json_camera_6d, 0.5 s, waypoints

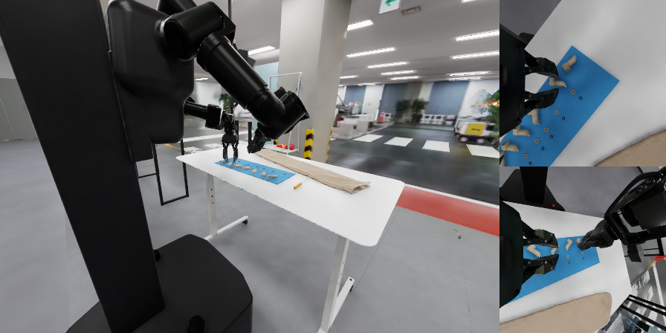R 8 -77 993, -46 58 67, 79 -7 61, 17. L -113 -28 1094, 0 95 32, 100 3 -7, 29. Camera 361, 0 -94 -33
{"right": {"position": [0.008, -0.077, 0.993], "rotation": [-0.400, -0.811, 0.427, 0.792, -0.072, 0.606], "gripper": 0.017}, "left": {"position": [-0.113, -0.028, 1.094], "rotation": [0.076, -0.322, 0.944, 0.997, 0.028, -0.071], "gripper": 0.029}}

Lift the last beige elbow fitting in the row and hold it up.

{"right": {"position": [-0.035, -0.095, 1.032], "rotation": [-0.400, -0.811, 0.428, 0.793, -0.072, 0.605], "gripper": 0.020}, "left": {"position": [-0.138, -0.071, 1.100], "rotation": [-0.230, -0.321, 0.919, 0.973, -0.071, 0.218], "gripper": 0.030}}
